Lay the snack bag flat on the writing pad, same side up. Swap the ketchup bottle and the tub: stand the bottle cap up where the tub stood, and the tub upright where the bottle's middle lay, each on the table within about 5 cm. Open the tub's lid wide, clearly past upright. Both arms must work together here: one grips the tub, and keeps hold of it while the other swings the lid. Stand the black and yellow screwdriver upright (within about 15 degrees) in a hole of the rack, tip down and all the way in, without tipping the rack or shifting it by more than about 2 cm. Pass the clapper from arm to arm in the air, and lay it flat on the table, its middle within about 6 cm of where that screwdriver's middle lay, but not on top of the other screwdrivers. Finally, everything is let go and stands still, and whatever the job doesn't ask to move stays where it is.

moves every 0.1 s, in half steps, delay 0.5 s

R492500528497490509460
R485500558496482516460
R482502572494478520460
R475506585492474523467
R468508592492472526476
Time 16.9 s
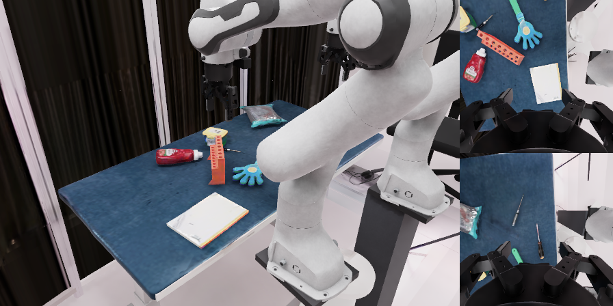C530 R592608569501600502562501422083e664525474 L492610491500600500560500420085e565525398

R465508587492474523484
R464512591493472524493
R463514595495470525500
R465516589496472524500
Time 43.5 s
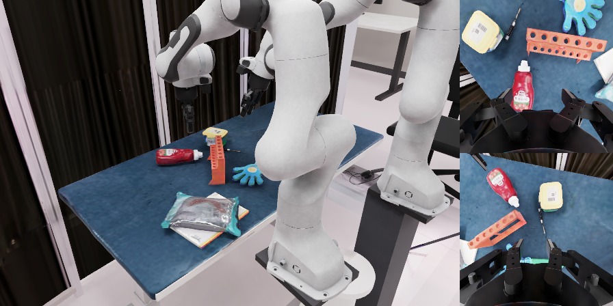C530 R512641565466594506546511588040e618521515 L462647546501600499522499402085e520527460

R472562551511502506500 L476572541501508501500
R475560543510502504500 L482550533501506501500
R479552536507502504500 L485528524503506503500
R482546533507502504500 L487512521503504503500
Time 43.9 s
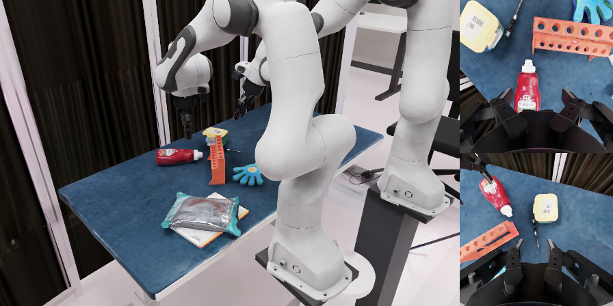C530 R505649572461591513543506590040e609526522 L459658551501600499519499402085e515533467

R486540531506504503500 L489506517
R489534528506504503500 L490504516
R490528527504504501500 L492506514
R492524526504502501500 L492508511
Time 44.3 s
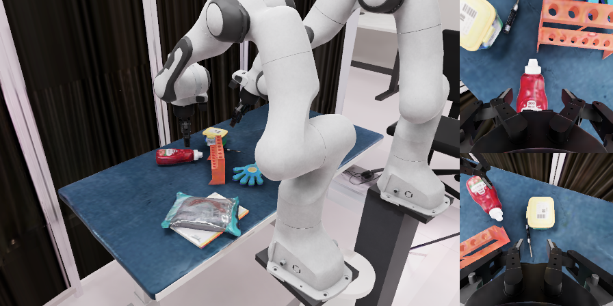C530 R503657576460590516542503590040e603531526 L458665553501600498517498402085e512537471

R493522524504502501500 L494508509
R493522524506502503500 L496508504
R496522524506504503500 L499504501
R497518523504504501500
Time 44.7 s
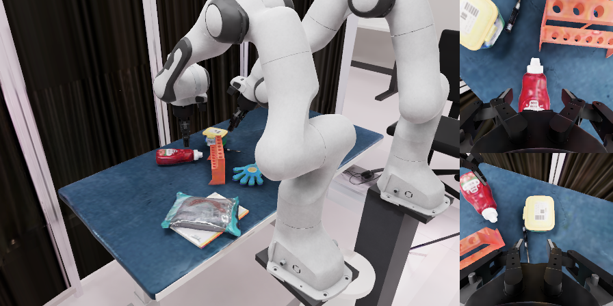C530 R501662578459589517542502591040e599534529 L457665555501600499517499401085e512538472

R499512521
R500506520 L499496499
R499502518 L500496497
R500500517 L500498497
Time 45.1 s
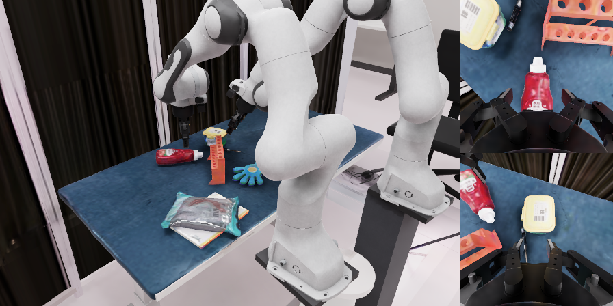C530 R500665579458589518542502591040e597536530 L457666556500600500516500401085e511538473

R500502514 L501498496
R500502508 L501498496
L501498496
hold
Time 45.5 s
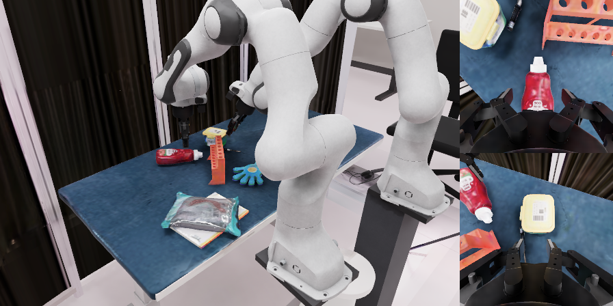C530 R500666580458589518542501591040e596537531 L457666556500600500516500401085e511539473

hold
L503498497
L503498497
hold
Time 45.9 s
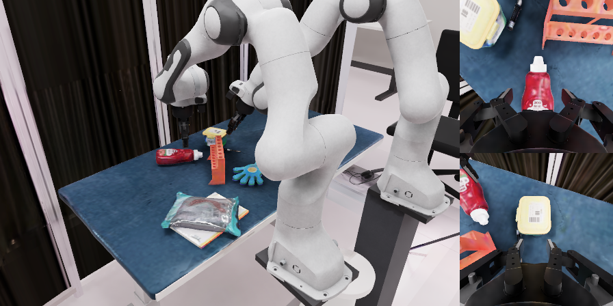C530 R500666582458588520543500590040e595538531 L456666556500600500516500401085e511539473

hold
R499510499500500500540 L503522497
R497522500500500500540 L503548497500502500500
R493534501500500500540 L504568499
R490542501500500500534 L503582500
R489544503500498500525 L500584503
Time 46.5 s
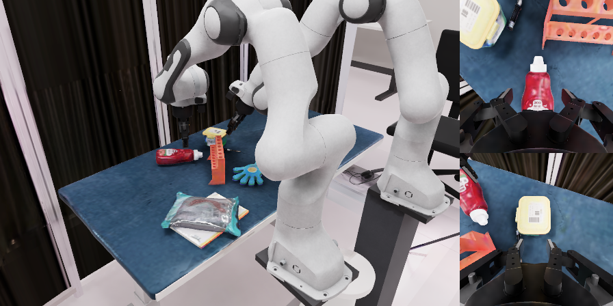C530 R500666582458588520543500590040e595538531 L457666556500600500516500401085e511539473

R487544504500498500518 L497580506
R484542504500498500509 L496556507
R483540506 L494534509
R476534510 L493518510
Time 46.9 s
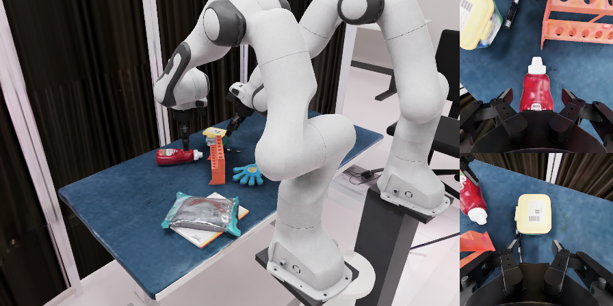C530 R499669581458589520544500590067e593540532 L457672555500600499515499401085e510541475

R472528512 L492508511
R470520513 L492506511
R472514512 L493508510
R475510512 L493508507
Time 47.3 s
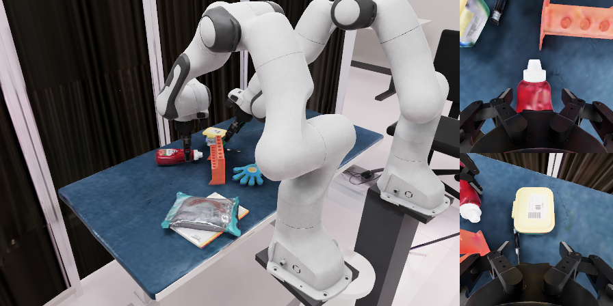C530 R498676582458589520543500590085e590544534 L458681554501600499515499401085e508544478

R476506510 L496508504
R479506510 L497506503
R480506509
R487506507
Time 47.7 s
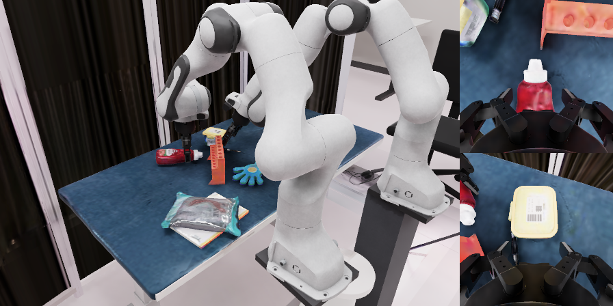C530 R495679583458589520543500590085e587548536 L458681555500600500515500401085e508545478

R493506504
R497504503
R499504501
hold
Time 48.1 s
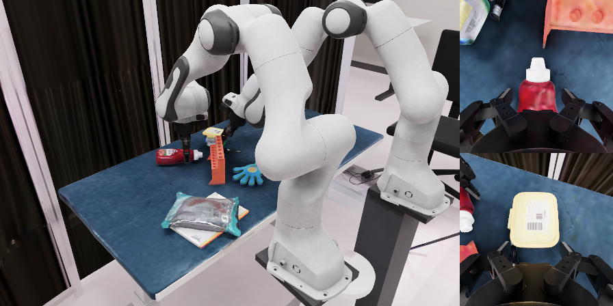C530 R492679585457588521543500590085e585550536 L457682556500600500515500401085e507546479

hold
hold
hold
hold
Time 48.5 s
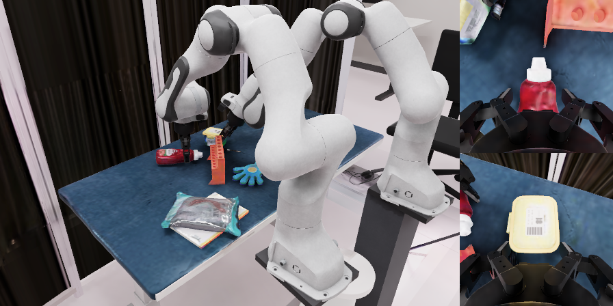C530 R491680585457588520543500590085e585551536 L457682556500600500515500401085e507546479

hold
hold
hold
hold
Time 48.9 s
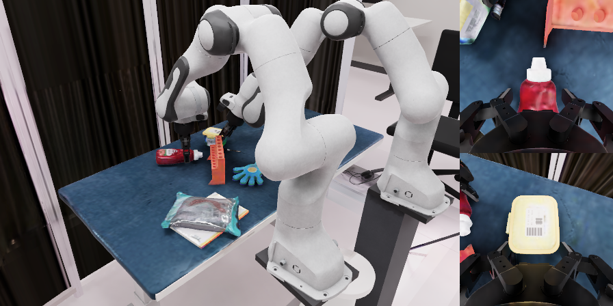C530 R491680585458589520543500590085e585551536 L457682556500600500515500401085e507546479

hold
R500500500500500500460 L501498499500500500460
R500500500500500500460 L501498499500500500460
R500500500500500500460 L501498499500500500460
R500500500500500500460 L501498499500500500460
R500500500500500500460 L501498499500500500460
R501500499500500500460 L503500497499500499460
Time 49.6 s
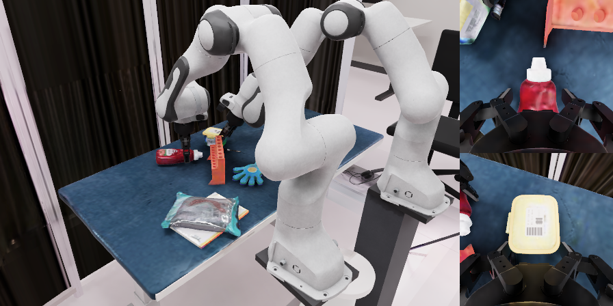C530 R491680585458589520543500590082e585551536 L457682556500600500515500401082e507546479

R501500499500500500460 L503500497499500499460
L503500497499500499460
hold
hold
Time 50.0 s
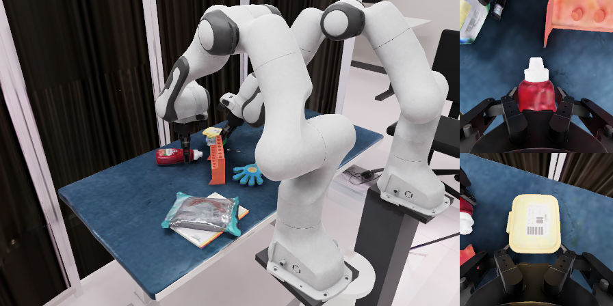C530 R491680585458589520543500590066e585551536 L457682556500600500515500401062e507546479

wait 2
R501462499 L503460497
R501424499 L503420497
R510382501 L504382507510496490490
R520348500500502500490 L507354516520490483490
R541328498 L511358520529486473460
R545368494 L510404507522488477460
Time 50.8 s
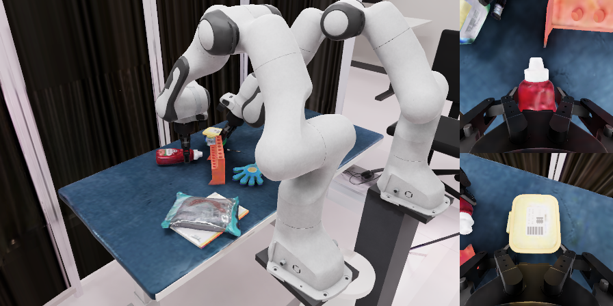C530 R491680585458589520543500590066e586549536 L457682556500600499515499401062e507545478

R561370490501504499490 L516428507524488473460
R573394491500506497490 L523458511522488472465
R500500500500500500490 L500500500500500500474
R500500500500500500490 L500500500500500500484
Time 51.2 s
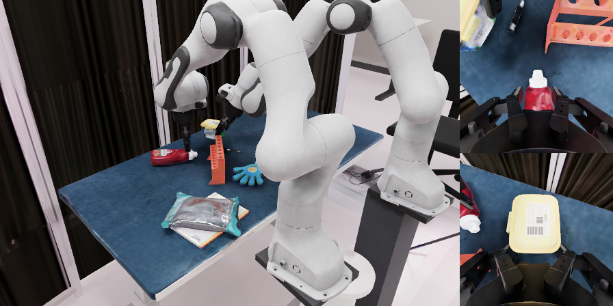C530 R489665587458588520543500590066e590543533 L458664559507600506518504402041e509540473

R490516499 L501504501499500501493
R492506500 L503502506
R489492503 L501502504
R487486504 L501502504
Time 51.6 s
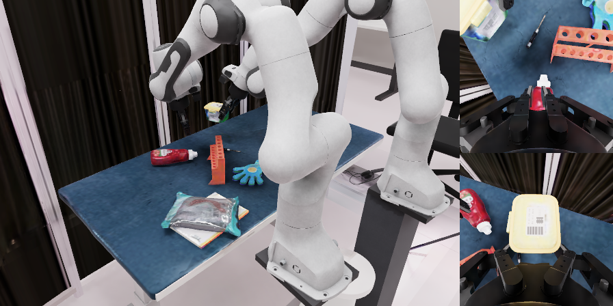C530 R494651588458588521545500589066e598535529 L459655559517597515524511403008e509535466

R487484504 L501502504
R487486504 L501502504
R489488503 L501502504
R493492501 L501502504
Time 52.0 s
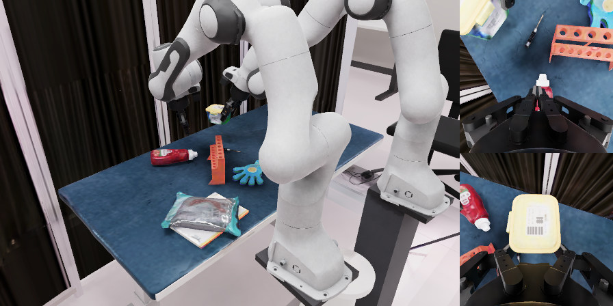C530 R495655587460589520545500589066e598535529 L459656559516598514522510403002e509535466

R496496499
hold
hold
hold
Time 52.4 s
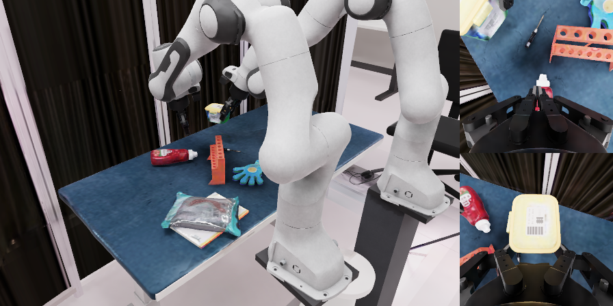C530 R494653587459589521545500589066e598535529 L459655559517598515523511403002e509535466

R504502501
R504502501500500500460
R503502500500500500460
R501502499500500500460
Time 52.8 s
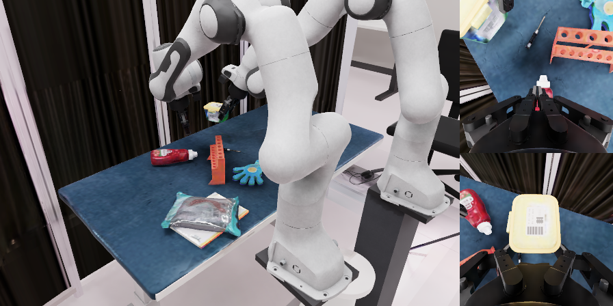C530 R493653587458588521544500590066e598535529 L460655559517597515524511403002e509535466

hold
hold
hold
hold
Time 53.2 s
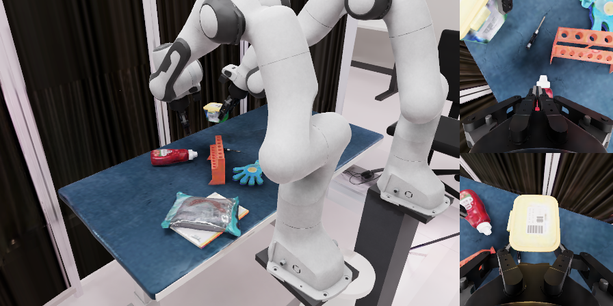C530 R493652588458588521545500589065e598535529 L460656559517597515524510403002e509535466

hold
L492510500496500513540
L484522496489500526540
L483532492483500534540
L486538489481498540540
L487536487482498538540
L486532486483498534540
L484526485486500528540
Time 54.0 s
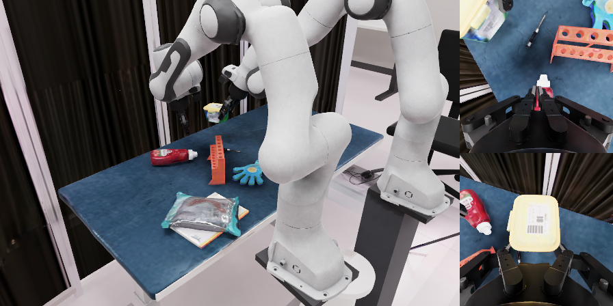C530 R493653587458588521545500589065e598535529 L458656559513598513524510403013e510535468

L486516486490500521538
L484514487492500520530
L484514487492500520521
L486516486490500521513
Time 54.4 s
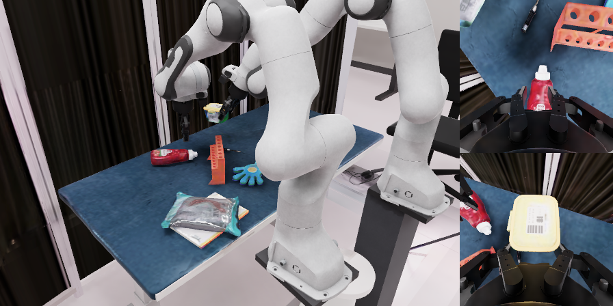C530 R493653587458588521545500589065e598535529 L457662559494600504523505403047e513537472

L487520487490500521500
L491516489493500516500
L493512490496500510500
L491506492499500507500
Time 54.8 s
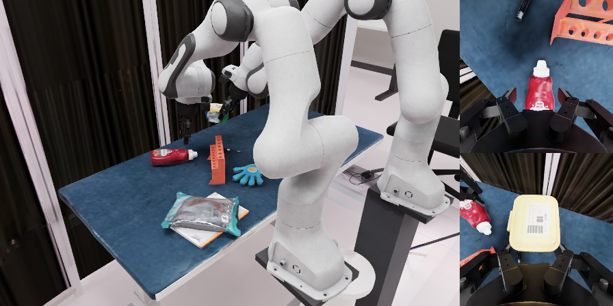C530 R493653587458588521545500589065e598535529 L455664558484599499523502403081e516538475

L491502492
L491500492
L494502492
L497502492
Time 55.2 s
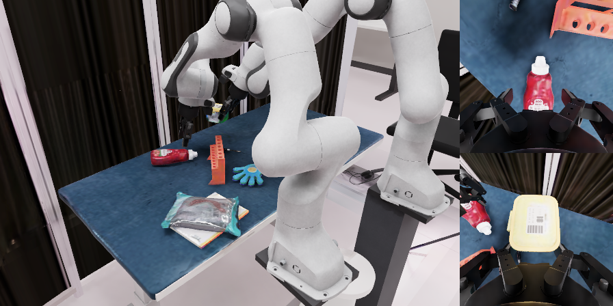C530 R493653587458588521545500589065e598535529 L454666557477597495523500403085e517539477

L500502494
L501500496
hold
hold
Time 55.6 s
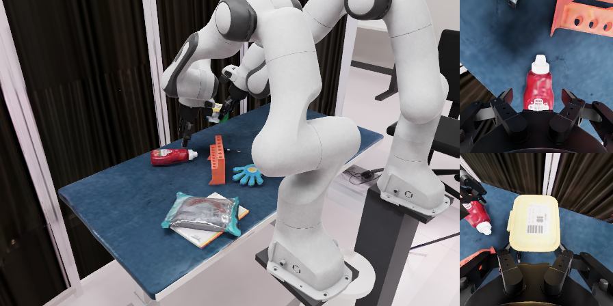C530 R493653587458588521545500589065e598535529 L453666557475597495523501403085e518539477

hold
hold
hold
hold
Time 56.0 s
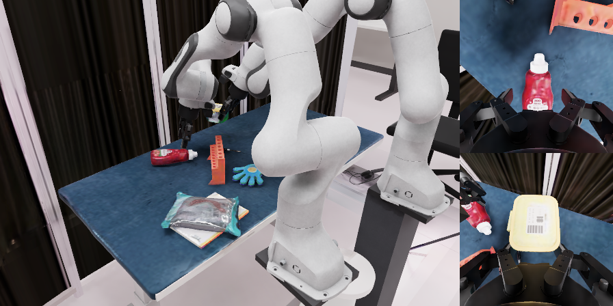C530 R493653587458588521545500590065e598535529 L453667557475597495523501403085e518539477

hold
hold
hold
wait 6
L496524499
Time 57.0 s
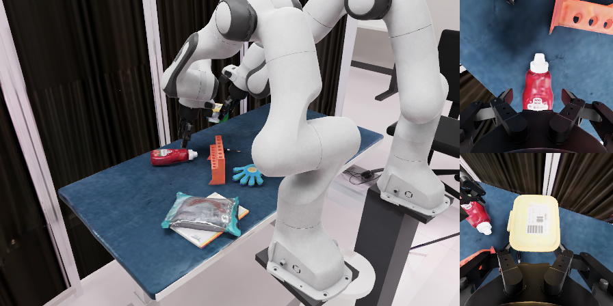C530 R493653587458588521545500590065e598535529 L453667556475597495523501403085e517539477

L493544496499502499500
L491546497
L489556500
L486556503
L486554506
L486546509
L487540510
L486534511
L487532513
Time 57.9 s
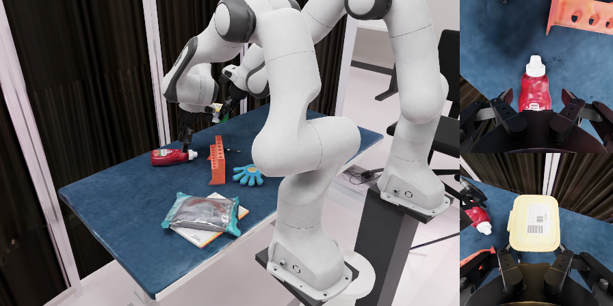C530 R493653587458588521545500589065e598535529 L453673554476597494522500403085e516541479

L486532514
L486534514
L485534513
L483528514
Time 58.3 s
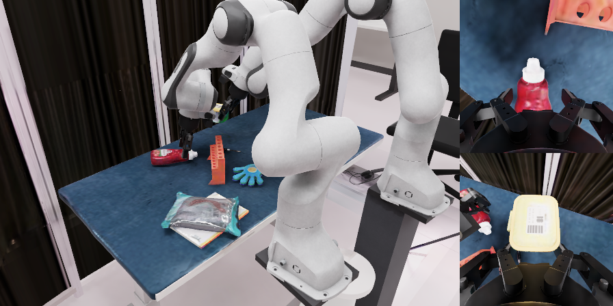C530 R493653587458588521545500589065e598535529 L454677554476597494522499402085e516543480

L485522516
L483518517
L483514517
L483514517
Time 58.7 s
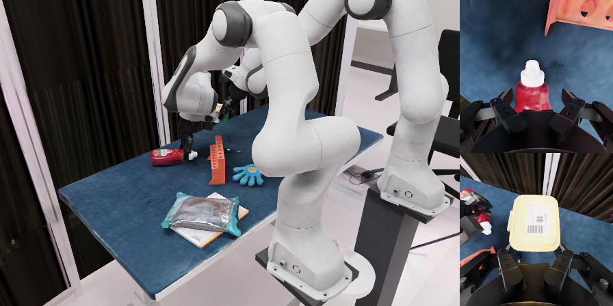C530 R493653587458588521545500589065e598535529 L454679554476597494522500402085e515544481

L483514517
L486514514
L490512510
L494508506
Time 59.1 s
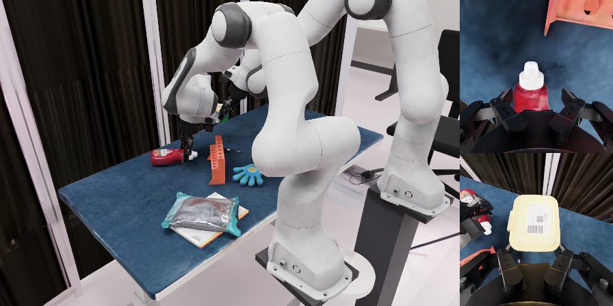C530 R493653587458588521545500589065e598535529 L454680553476597494522499402085e515545482

L497502503
hold
L501496499
L503496497
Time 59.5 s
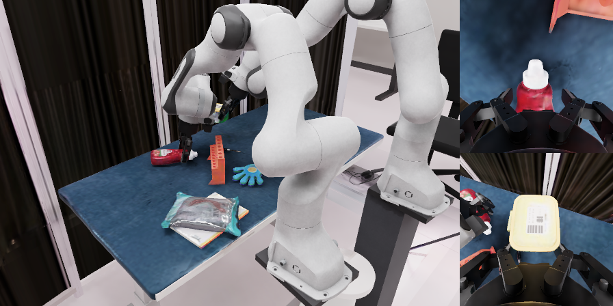C530 R493653587458588521545500589065e598535529 L452682555475597494522500402085e514546483

L503496497
L504496496
L504496496
L504496496
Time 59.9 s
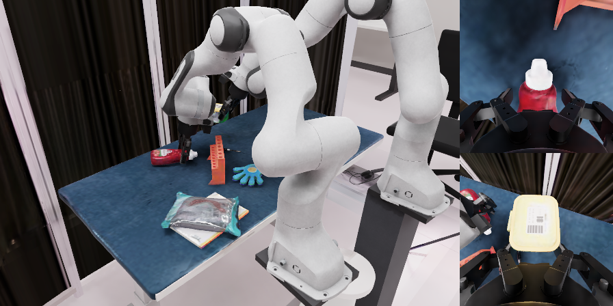C530 R493653587458588521545500589065e598535529 L451683556475597495522500402085e514547484

L504496496
L504496496
L504496496499500499460
L504496496499500499460
L504496496499500499460
L504498496499500499460
L504498496499500499460
L504500496499500499460
L504500496499500499460
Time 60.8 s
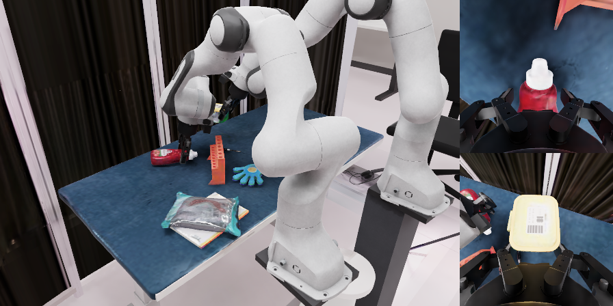C530 R493653587458588521545500589065e598535529 L451683556475597495522500402073e514547484

L504500496499500499460
L503500497
hold
hold
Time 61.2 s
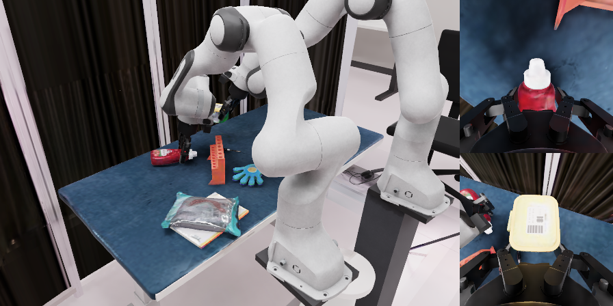C530 R493653587458588521545500589065e598535529 L451682556475597495522500402062e514547484

hold
R516456501499506499490 L500460500
R530414501499514499490 L501422501
R558384501499522496490 L504382510510498490490
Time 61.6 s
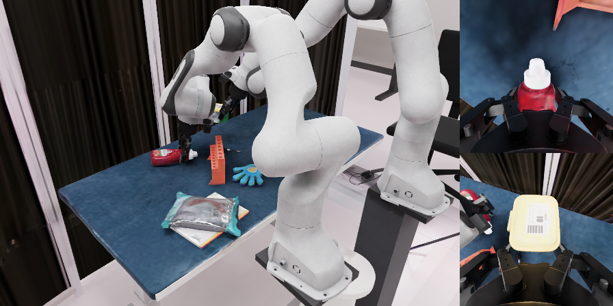C530 R493653587458588521545500589065e598535529 L452682556475597494522500402062e514547484

R581370498499528496490 L509354517518494481490
R602400494499528496490 L510366518524494476490
R613436491497528494490 L511388514525492474490
R617468492497528494490 L514416514525492474490
